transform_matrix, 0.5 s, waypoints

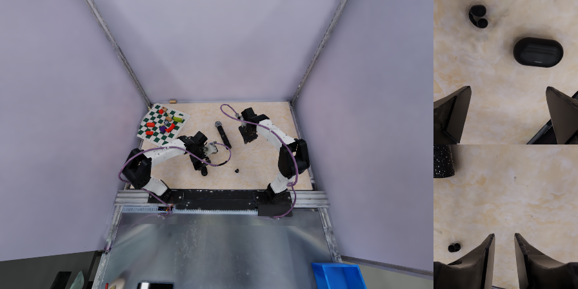R 318 -175 124, 29 13 -95, 39 -92 0, 23. L 197 125 75, 8 -23 -97, -93 -37 2, 86. Camera -186 -29 974, 49 4 -87, 1 -100 -4
right matrix: 0.872 0.394 0.291 0.318 0.373 -0.919 0.127 -0.175 0.317 -0.002 -0.948 0.124; gripper: 0.023
left matrix: 0.366 -0.928 0.075 0.197 -0.898 -0.373 -0.233 0.125 0.244 0.017 -0.970 0.075; gripper: 0.086

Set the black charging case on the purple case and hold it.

right matrix: 0.872 0.394 0.290 0.318 0.373 -0.919 0.126 -0.175 0.316 -0.002 -0.949 0.124; gripper: 0.022
left matrix: 0.292 -0.954 0.070 0.166 -0.915 -0.299 -0.270 0.129 0.278 0.015 -0.960 0.065; gripper: 0.087
